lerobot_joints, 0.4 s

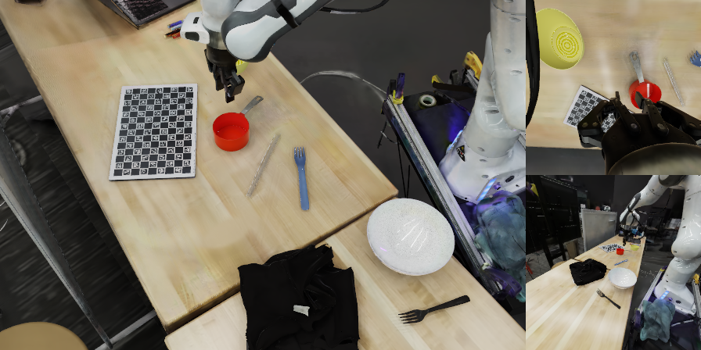R joints -20 19 -12 -117 6 137 -53, 519 -310 93, 3 -1 -100, -29 96 -2, 41. Camera 681 569 1030, -16 -55 -82, -96 28 0
{"j1.pos": -19.7, "j2.pos": 18.6, "j3.pos": -11.9, "j4.pos": -116.8, "j5.pos": 6.4, "j6.pos": 137.3, "j7.pos": -52.9, "grip.pos": 46}

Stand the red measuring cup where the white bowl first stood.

{"j1.pos": -18.2, "j2.pos": 20.9, "j3.pos": -11.0, "j4.pos": -114.1, "j5.pos": 7.6, "j6.pos": 133.7, "j7.pos": -48.9, "grip.pos": 45}
